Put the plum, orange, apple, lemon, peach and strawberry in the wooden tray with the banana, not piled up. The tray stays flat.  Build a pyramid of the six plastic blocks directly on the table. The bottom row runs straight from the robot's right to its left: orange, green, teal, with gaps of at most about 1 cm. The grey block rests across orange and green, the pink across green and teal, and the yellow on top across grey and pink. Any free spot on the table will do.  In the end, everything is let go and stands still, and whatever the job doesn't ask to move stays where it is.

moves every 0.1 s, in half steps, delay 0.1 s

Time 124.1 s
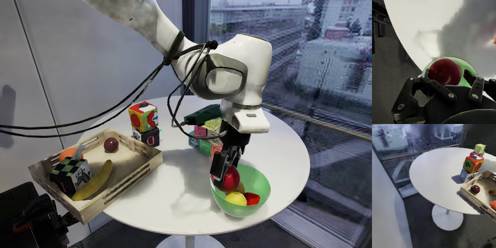C528 R525602359490599492557513581089e430478338

R494496499
R494496499
R494496499
R496496500
R496496500
R496496500500498500460
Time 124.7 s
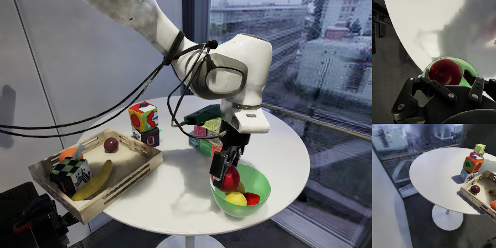C528 R524602359489599492557513581089e430478338

R496498500500498500460
R496498500500498500460
R496500498500500500460
R496502498500500500460
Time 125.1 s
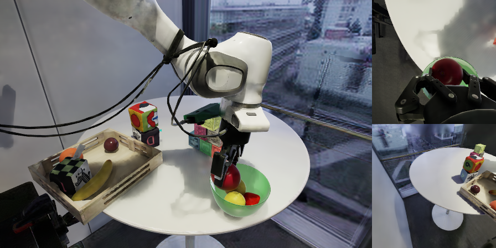C528 R524601359489599492557513581074e430477338

R496504498500500500460
R496502498500500500460
hold
hold
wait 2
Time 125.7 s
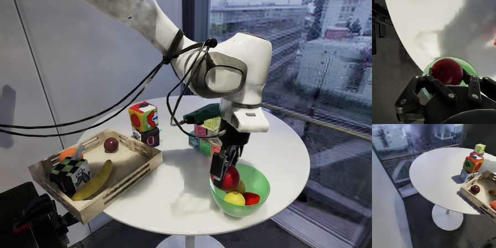C528 R524602359489599492557513581074e430477338

R500486500
R502470500
R487434506
R472404511500498498490
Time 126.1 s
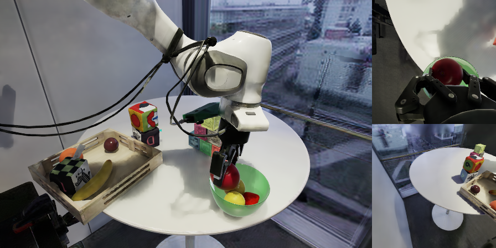C528 R524600359489599492557513581074e428476337

R428396525500498496490
R388398538501500494490
R347430549503502494490
R322460554503502494490
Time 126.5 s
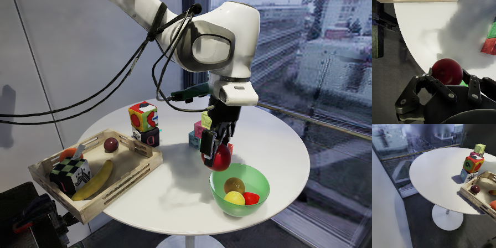C528 R515587364490599494556511582074e419468333

R316490555503502490490
R318508556505502489490
R326520555506502487490
R334524554506502487490
